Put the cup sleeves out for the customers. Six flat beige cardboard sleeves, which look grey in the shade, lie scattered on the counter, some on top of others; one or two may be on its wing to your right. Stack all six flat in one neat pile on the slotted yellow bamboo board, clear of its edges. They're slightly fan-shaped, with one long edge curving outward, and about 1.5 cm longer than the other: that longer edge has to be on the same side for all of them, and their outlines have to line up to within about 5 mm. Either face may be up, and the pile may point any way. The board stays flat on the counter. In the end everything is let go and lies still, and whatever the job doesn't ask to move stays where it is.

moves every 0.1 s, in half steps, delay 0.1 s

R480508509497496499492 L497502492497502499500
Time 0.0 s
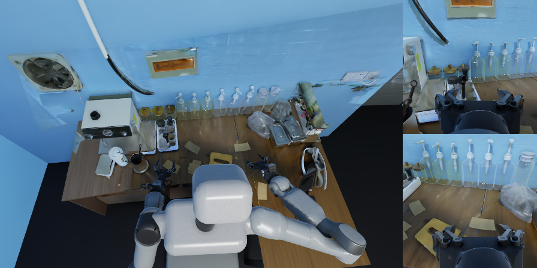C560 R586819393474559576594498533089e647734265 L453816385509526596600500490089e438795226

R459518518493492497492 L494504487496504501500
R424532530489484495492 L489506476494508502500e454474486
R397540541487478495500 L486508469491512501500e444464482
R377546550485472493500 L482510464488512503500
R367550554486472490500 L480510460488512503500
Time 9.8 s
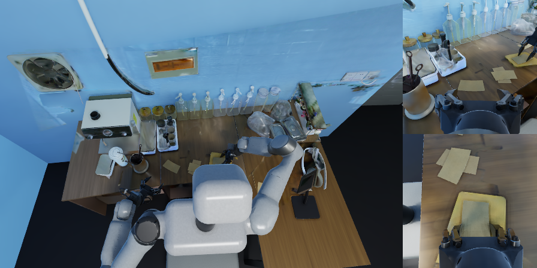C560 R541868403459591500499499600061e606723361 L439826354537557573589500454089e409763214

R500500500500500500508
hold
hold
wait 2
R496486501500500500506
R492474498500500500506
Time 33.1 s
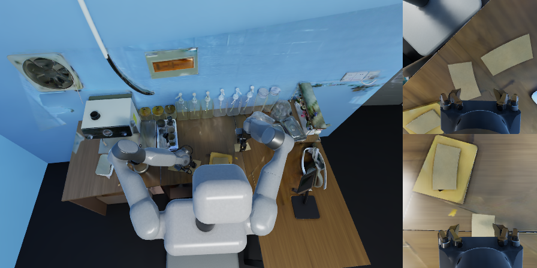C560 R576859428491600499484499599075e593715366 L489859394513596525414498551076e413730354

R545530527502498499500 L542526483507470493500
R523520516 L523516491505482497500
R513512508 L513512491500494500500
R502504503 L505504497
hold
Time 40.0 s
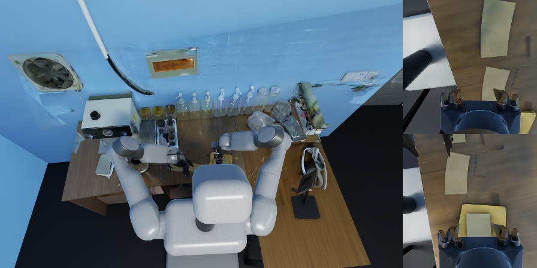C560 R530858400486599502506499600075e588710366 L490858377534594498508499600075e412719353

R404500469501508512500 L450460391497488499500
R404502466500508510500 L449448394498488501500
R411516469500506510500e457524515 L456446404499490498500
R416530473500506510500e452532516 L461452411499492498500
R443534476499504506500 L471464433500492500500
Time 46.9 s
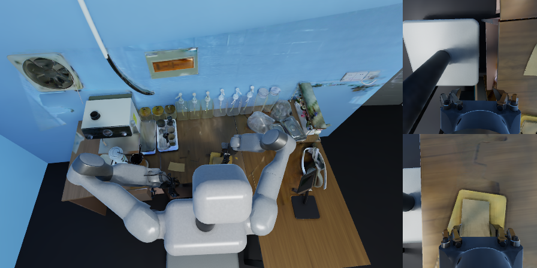C560 R541866403475597500497499600063e595715365 L473843344534594502495500600075e386708327

hold
hold
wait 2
R496486498498500501506
R492474498499500503506
R467460498501502504500
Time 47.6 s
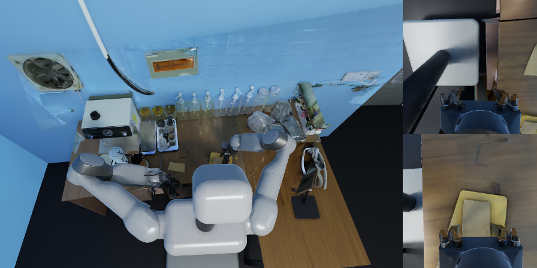C560 R540864402474597500497500600073e595715365 L473843344534594502495500600075e386708327

R448454492501504504500
R412470488501502509500
R389488484502502513500
R378500474500504514500
R375502469497504514500
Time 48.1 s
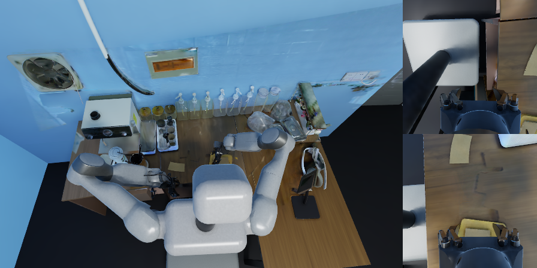C560 R521857401467594502501498600075e592713365 L473843344534594502495500600076e386708327

R370502470497502514500
R370502473500502514500e464546518
R372502472500504514500e464552515
R370502470499504516500
R380518473499504513500
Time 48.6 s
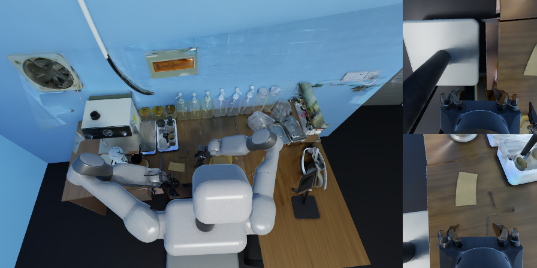C560 R489857395455589504506499600075e583723369 L473843344534594502495500600076e386708327

R390532478501504512500
R417534477498502508500e466568504
R440528480499500506500e483562500
R466518492
R484512494
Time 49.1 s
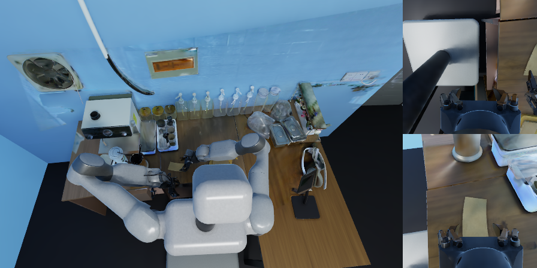C560 R468863391448585505508499600075e574736371 L473843344534594502495500600076e386708327

R496506501
Re506510498
Re508508497
hold
hold
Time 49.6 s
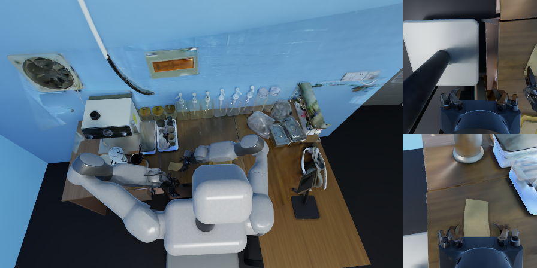C560 R466864391448585505508499600075e574739371 L473843344534594502495500600076e386708327

hold
R502516503
R502532506
R500532500
R499524496e507532493
R498514497e513530494
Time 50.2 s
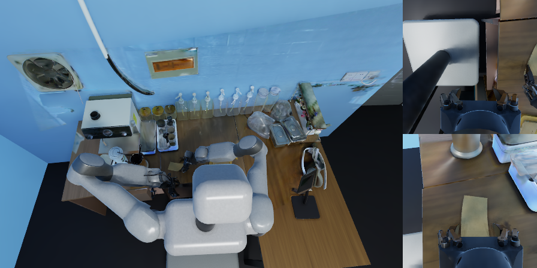C560 R466869392448585505508499600075e573742371 L473843344534594502495500600076e386708327

R499510498
R500508500
R500506500
R502506499500500500492
R502504496500500500492e513518494
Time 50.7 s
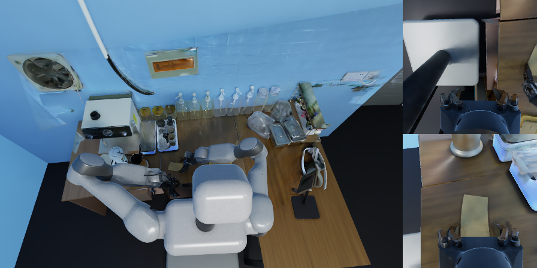C560 R466870392447585505509499600074e574746370 L473843344534594502495500600076e386708327

R502504496500500500484e514520493
R505506497498502501484
R505504497499500498487
R505504497499500498491
R511490498499500498492
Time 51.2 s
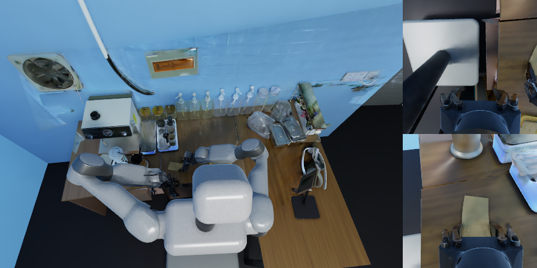C560 R465870392447584506509499600061e576748369 L473843344534594502495500600076e386708327

R513474498499500498492
R538460503
R561452507501496502490e565464492
R602458515502494499490e590456482
R628462521500496500490
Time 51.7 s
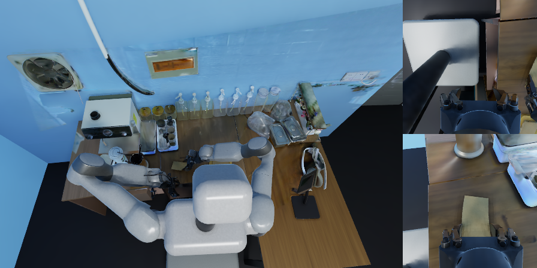C560 R475863391447585503506499600061e585742368 L473843344534594502495500600076e386708327

R647474523500496500490
R654484523502496499490
R656494522502496499490
R654498520502496499490
R657500521501498497490
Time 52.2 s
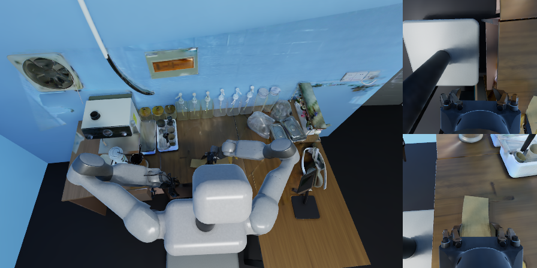C560 R509858395446584500498499600061e608732359 L473843344534594502495500600076e386708327

R657500524501498497490
R644504523502498499490
R633510521500498500490
R599518514
R572524514501500497490
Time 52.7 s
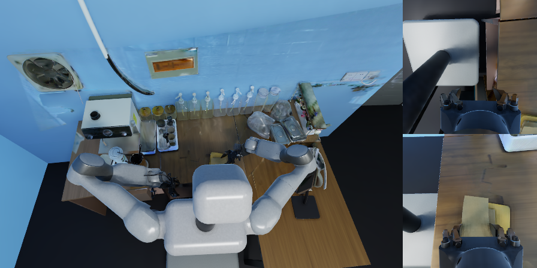C560 R543859399446584497494499600061e622729349 L473843344534594502495500600076e386708327

R537520501
R522514500
R508506497
R504504499
R502502499
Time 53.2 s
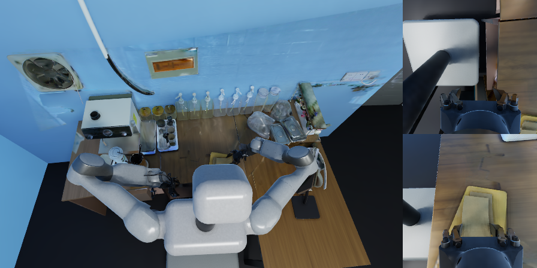C560 R551862400447585497494499600061e623730348 L473843344534594502495500600076e386708327

hold
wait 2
R477504509500502500508
R454506522
R459512518
R479518512
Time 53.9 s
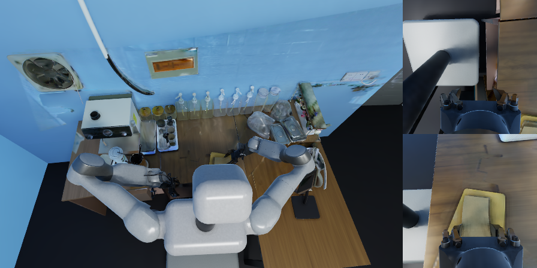C560 R546863402447585498495499600061e621731350 L473843344534594502495500600076e386708327

R495514503
R497504502
R497498502
R497498502
hold
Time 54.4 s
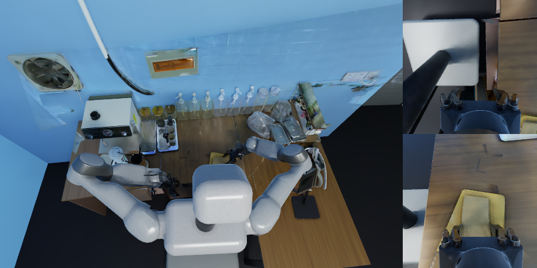C560 R545865403447585498494499600061e619732352 L473843344534594502495500600076e386708327

hold
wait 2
R500500500500502500514
R500500500500502500508
hold
hold
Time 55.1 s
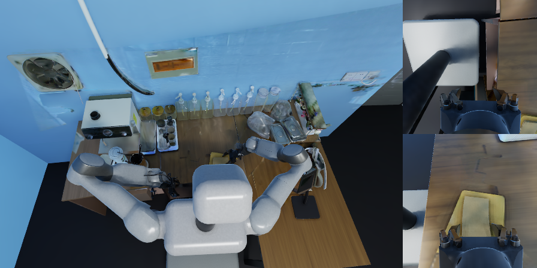C560 R545865403447585498495499600070e619732351 L473843344534594502495500600076e386708327

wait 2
R503486501500500500506
R506474501500500500506
R525466505
R544468504
R571448505
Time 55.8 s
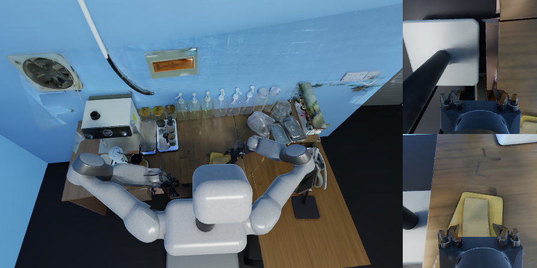C560 R547860403447585498495499600075e622729349 L473843344534594502495500600076e386708327

R587426506
R589416514
R586416512
R566436508
R547452509
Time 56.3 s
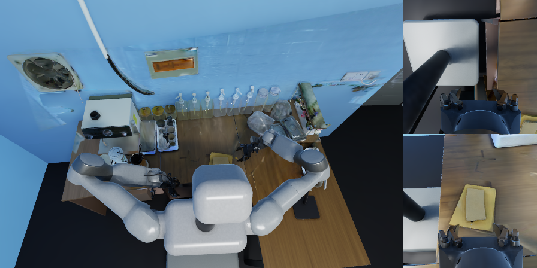C560 R567843403447585497495500600075e631721338 L473843344534594502495500600076e386708327

R529474504
R518486505
R507496500
R504500499
R504502499
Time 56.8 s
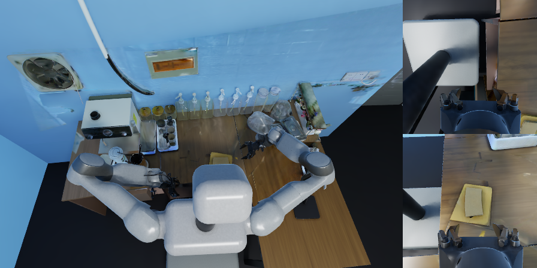C560 R571837404447585498495499600075e634719334 L473843344534594502495500600076e386708327

R504502499
R503502498
hold
hold
hold
hold
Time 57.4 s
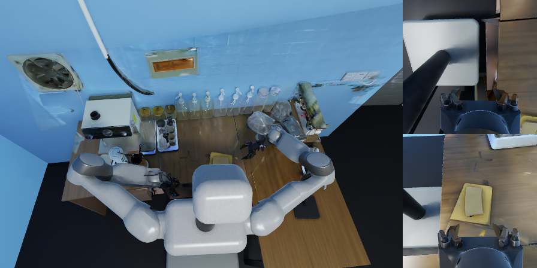C560 R572838404447585498495499600075e634719334 L473843344534594502495500600076e386708327

hold
hold
hold
hold
hold
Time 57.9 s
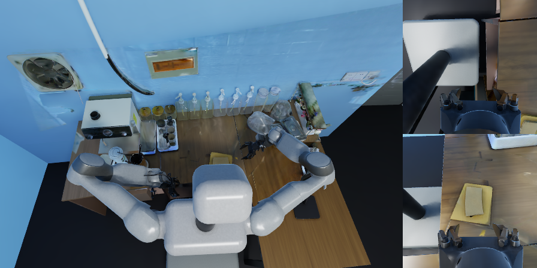C560 R572838404447585498495499600075e634719334 L473843344534594502495500600076e386708327

hold
hold
hold
hold
hold
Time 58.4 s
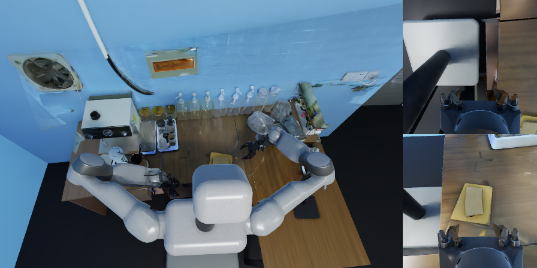C560 R572838404447585498495499600075e634719334 L473843344534594502495500600076e386708327

done
